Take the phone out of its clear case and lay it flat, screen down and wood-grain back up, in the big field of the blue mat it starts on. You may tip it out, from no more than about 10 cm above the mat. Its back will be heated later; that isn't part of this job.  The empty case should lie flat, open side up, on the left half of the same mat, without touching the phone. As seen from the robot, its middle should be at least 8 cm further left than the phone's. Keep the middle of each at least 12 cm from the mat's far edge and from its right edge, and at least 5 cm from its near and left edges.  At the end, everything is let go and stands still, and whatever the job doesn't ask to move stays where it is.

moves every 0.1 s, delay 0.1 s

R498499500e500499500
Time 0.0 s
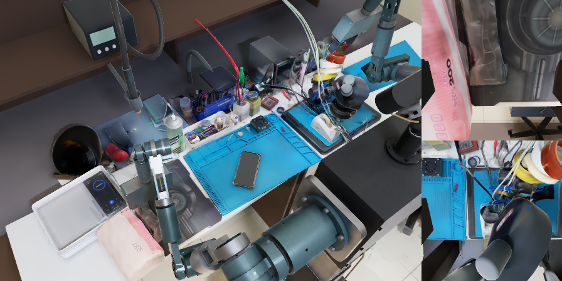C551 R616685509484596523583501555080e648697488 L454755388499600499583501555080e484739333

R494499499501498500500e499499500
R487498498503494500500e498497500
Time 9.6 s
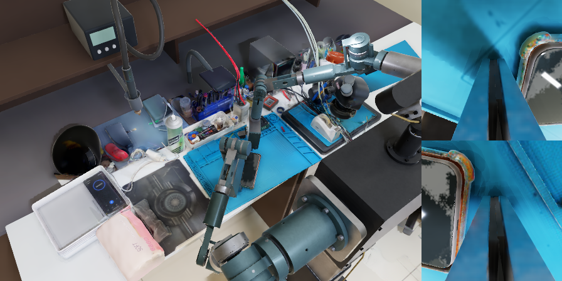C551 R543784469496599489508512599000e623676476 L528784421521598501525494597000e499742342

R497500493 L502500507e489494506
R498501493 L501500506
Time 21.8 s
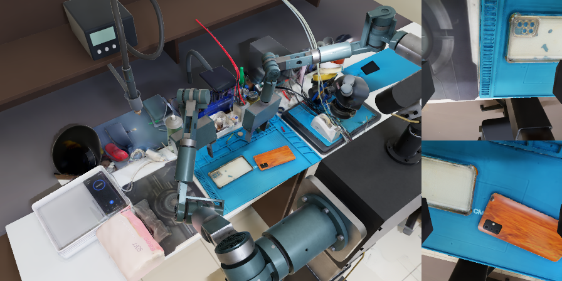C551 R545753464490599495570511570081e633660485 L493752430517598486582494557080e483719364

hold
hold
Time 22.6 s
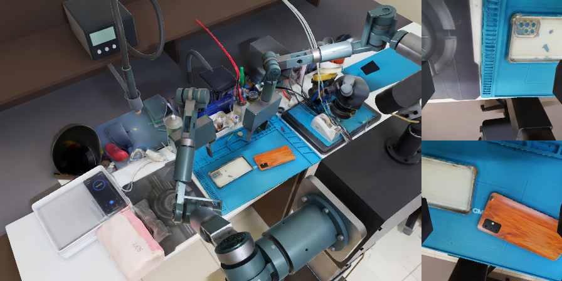C551 R545752464490599495570511570081e633660486 L492751430517598486582494557080e483718364

hold
hold
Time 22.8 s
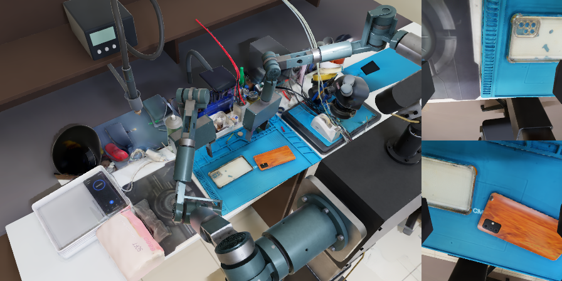C551 R545752464490599495570511570081e633660486 L492751430517598486582494557080e483718364

hold
hold
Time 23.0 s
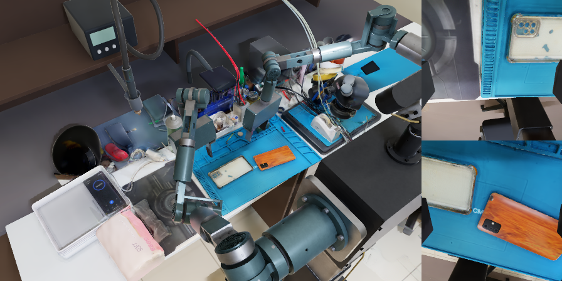C551 R545752464490599495570511570081e633660486 L492751430517598486582494557080e483718364

hold
hold
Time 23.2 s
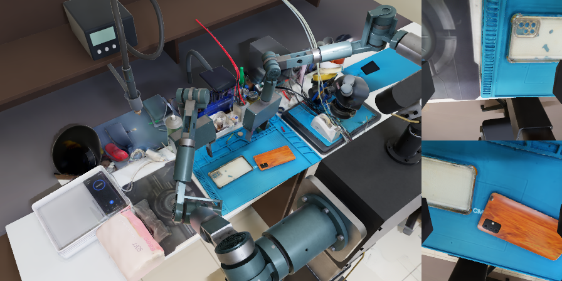C551 R545752464490599495570511570081e633660486 L492751430517598486582494557080e483718364

done
